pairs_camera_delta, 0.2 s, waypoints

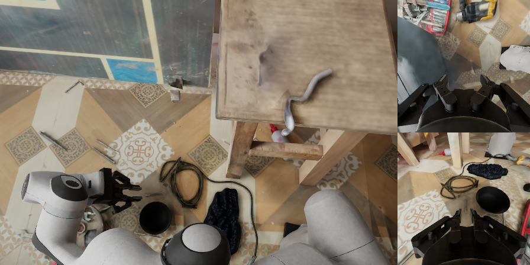R -203 196 1013, 71 19 68, 14 91 -39, 24. L -129 680 501, -4 41 91, 96 26 -7, 85. Camera 1057, 0 -40 -92

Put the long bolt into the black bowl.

R: position x=+14 y=+6 z=+19 rotation rx=-0.4 ry=-0.7 rz=+0.4 grip=-5
